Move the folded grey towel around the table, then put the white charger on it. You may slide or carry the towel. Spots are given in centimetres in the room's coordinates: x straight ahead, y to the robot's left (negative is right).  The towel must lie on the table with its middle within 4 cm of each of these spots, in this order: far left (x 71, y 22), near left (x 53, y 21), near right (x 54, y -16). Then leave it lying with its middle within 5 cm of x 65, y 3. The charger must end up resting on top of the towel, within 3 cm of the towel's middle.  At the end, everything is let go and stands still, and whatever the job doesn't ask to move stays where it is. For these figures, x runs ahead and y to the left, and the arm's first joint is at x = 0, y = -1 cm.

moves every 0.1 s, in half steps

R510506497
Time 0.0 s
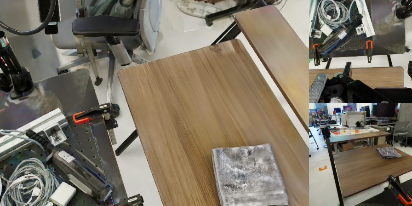C558 R450608362483598487473508596089e368523298

R519512493500498500500
R546532484502494498500
R573548474502490498500
R607570459504484497500
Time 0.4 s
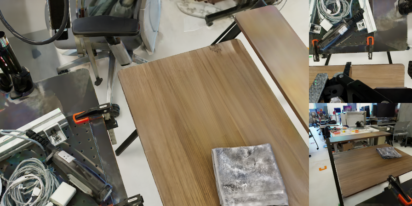C558 R456612361485598488471507595089e371522299

R632586449504480499500
R650600443504478499500
R658606442504476499500
R660608444504472499476
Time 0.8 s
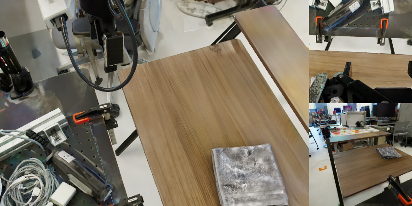C558 R476626353489599490462505592088e385519304

R662608445504470497476
R665604449504468497478
R669602451506468497488
R673602450506466497500
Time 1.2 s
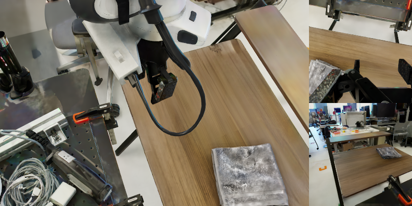C558 R498642344493599493449503586064e405519309

R675604450506466497500
R677606449506468497500
R679606449506468497500
R681608449505468495500
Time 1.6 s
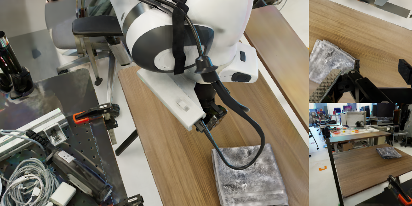C558 R520657336496600496437501577064e427525312

R681610449505470495500
R679608451505472495500
R677608451506474497500
R660596460504478497500
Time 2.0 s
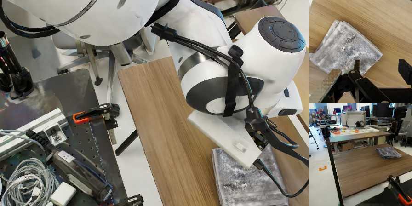C558 R542672328498600498427500569064e447538311

R645584466506480497500
R612562481504486497500
R585542488504488497500
R556520498504492499500
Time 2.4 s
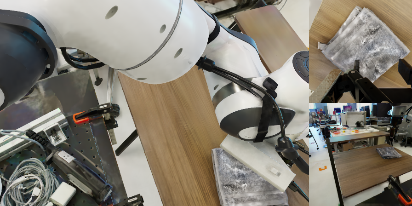C558 R556682323500600498423501564064e459550310

R537504503504494499500
R525496505
R517494504
R512494502
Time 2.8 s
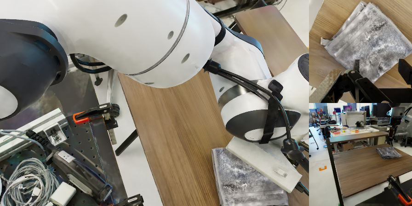C558 R559683323501600499422501563064e461552310

R510496501
R508498501
R506500501
hold
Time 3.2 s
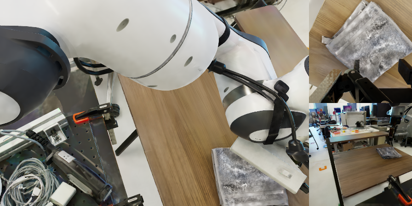C558 R560682323500600500422500562064e461552309

hold
hold
hold
hold
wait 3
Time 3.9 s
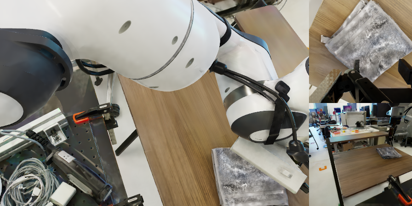C558 R560683324500600500422500562064e462553309

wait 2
R504508497
R510520497
R514550496498502500500
R519580493
R521610491498504498500
R523630489
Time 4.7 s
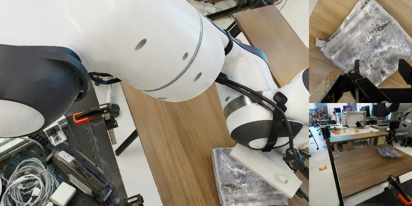C558 R560692323498600500422498562064e465559310

R519622489499506496500
R517608492499506496500
R515578494499504494500
R518554496499504494500
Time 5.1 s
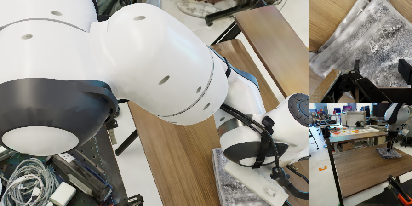C558 R560708323497600501423497563064e470569310

R516536496497504494500
R514528496497504494500
R512520496497504494500
R512516496497504494500
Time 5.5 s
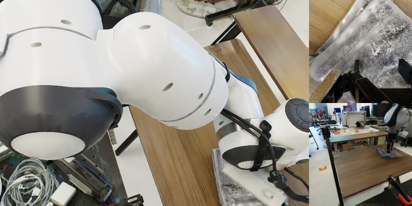C558 R560711323497600501423497563064e471571310

R512514496497502494500
R512514496497502494500
R512514496497502494500
R512514496497502494500
R510514497
R506514497
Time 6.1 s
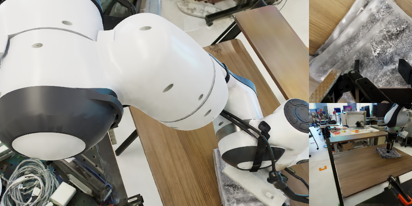C558 R561711322499600501423499563064e471571310

R504512497
R504512497
R504512497
R502512498
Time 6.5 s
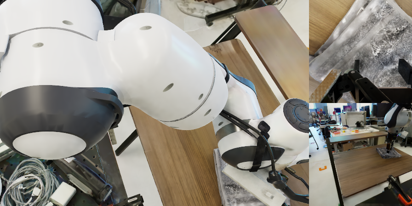C558 R562711322499600500423499564064e471571310

R502510498
R502510498
R502510498
R502510498
R502510498
R502510498
R502510498
R499504508
R497498519
R491498552
R485498581
R476500618
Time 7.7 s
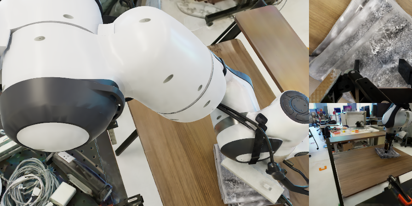C558 R561711329500600500423500564064e471572313

R469500642
R466500652
R466500652
R468500648
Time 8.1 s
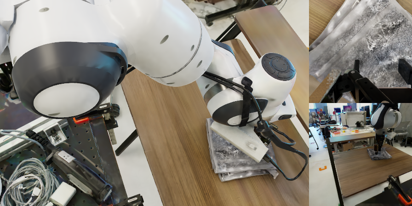C558 R557711352501600501423500564064e469572323

R469500644
R469500642
R469500642
R467498642
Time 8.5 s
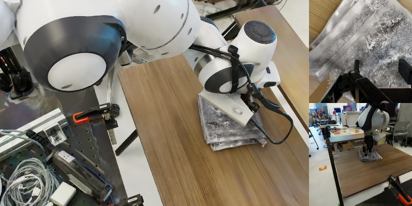C558 R553711375502600501423500564064e467575334

R469498644
R469500644
R473500643
R476500635
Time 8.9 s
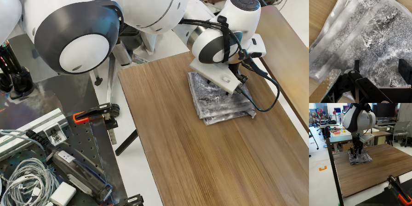C558 R549711398501600501423500564064e464581343

R479500626
R487500595
R493500568
R501500534
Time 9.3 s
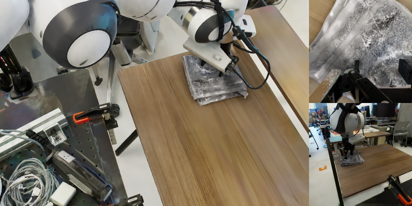C558 R546711413501600501423500563065e462587350

R504498512
hold
hold
hold
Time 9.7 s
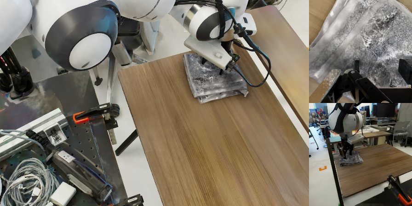C558 R546711414501600501423500564065e461589350

R497498496
R497498496
R498498498
R498498498
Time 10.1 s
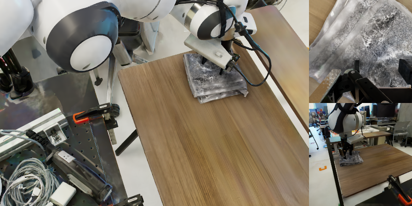C558 R546711414500600499423501564065e462590350

R498498498
R498498498
R498498498
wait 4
R487496494
R479492491
R449492479
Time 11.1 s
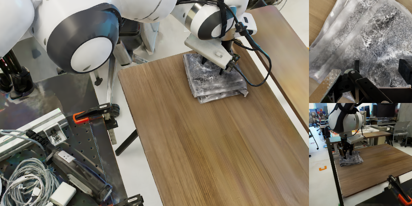C558 R546711414500600499423500564065e462589350

R419492467
R385492453
R356492439
R337490430
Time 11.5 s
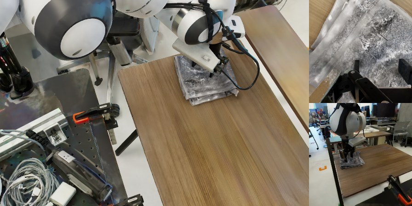C558 R536712411501600501423500564065e460579349

R324490421
R325488419
R333488418
R361488426
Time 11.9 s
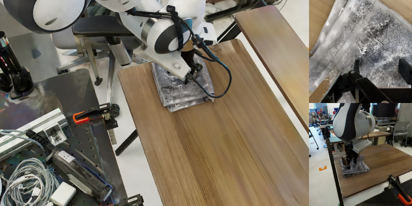C558 R516712405500600500423500563065e455565348

R388488435
R422488448
R448488459
R467488466
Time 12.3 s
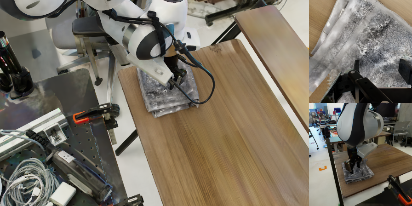C558 R506711400498600500423499563065e452560347

R476488471
R487488463
R494490454
R505490423
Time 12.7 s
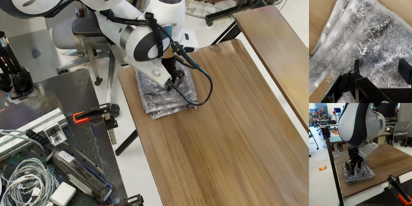C558 R505711399498600499423499564065e452558346

R518490393
R531490358
R538488337
R541488329
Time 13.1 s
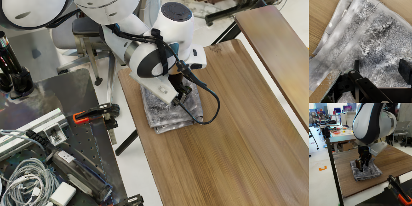C558 R510711383498600499424499565065e455556339

R539488327
R535490332
R534490336
R533490340
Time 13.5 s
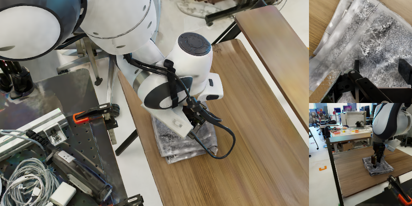C558 R518712360498600499424499565065e459555327

R531488342
R531488344
R531490344
R531490346
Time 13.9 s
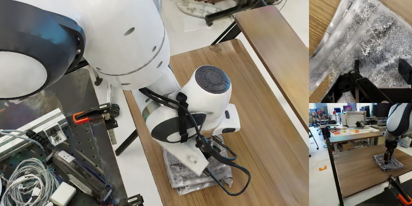C558 R525711338498600499424500565065e461554316

R532490348
R533490356
R536490362
R531492387
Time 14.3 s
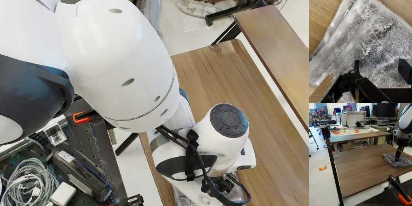C558 R530711316499600499424500566065e463554305

R524494410
R517498445
R510498470
R506500487
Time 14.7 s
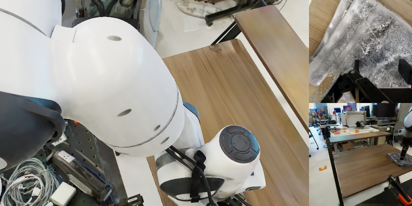C558 R532710308499600499425500566065e463555300

R505498489
R508500501
R510502513
R518502546
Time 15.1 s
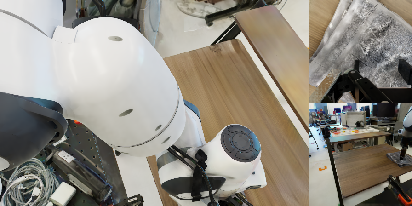C558 R533711309499600500424500565065e463555301

R524502575
R531500609
R534502631
R537502638
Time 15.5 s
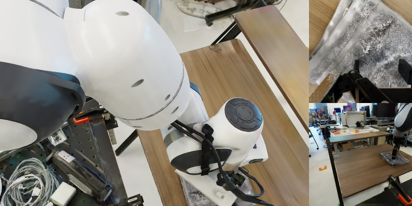C558 R537710325499600500422499563065e464557308

R539504638
R541504636
R543504633
R543504623
